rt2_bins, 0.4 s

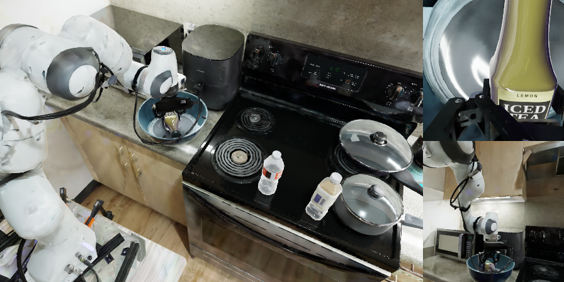R 577 -42 19, 3 3 -100, -65 76 1, 64. Camera -129 -550 853, 60 27 -75, 42 -91 1

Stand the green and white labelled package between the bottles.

0 127 120 174 102 158 126 184
